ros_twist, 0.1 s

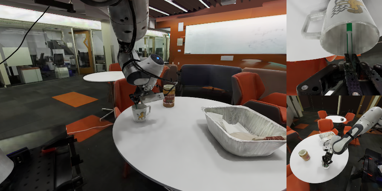R 592 284 111, 1 62 -78, -100 3 1, 9. Camera 214 -420 422, 49 81 -32, 85 -53 -3

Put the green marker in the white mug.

twist: {linear: {x: 0.000, y: 0.000, z: 0.000}, angular: {x: 0.00, y: 0.00, z: 0.00}}
gripper: {position: 0.000}
